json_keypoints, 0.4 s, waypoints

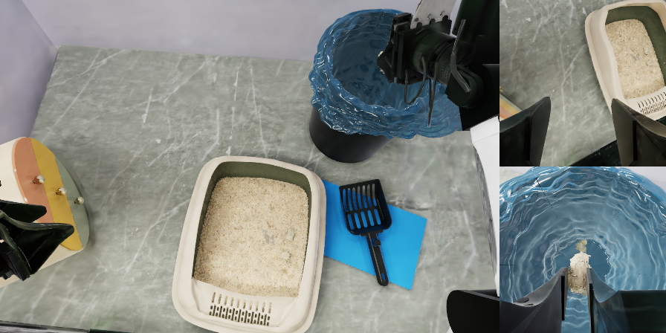R 550 -215 286, 77 29 -58, 36 -93 1, 20. L 227 280 308, 73 -47 -50, -38 -88 27, 59. Camera 156 -5 770, 34 3 -94, 8 -100 0
{"right": {"points": [457.9, -249.4, 355.1, 542.6, -196.5, 285.7, 556.8, -233.5, 286.2]}, "left": {"points": [138.7, 336.4, 368.1, 211.3, 245.3, 319.0, 241.7, 315.6, 297.9]}}

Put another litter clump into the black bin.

{"right": {"points": [458.9, -248.8, 352.1, 547.3, -203.9, 283.9, 554.6, -222.5, 284.0]}, "left": {"points": [138.9, 336.2, 368.6, 211.2, 244.8, 319.2, 241.6, 315.5, 297.7]}}
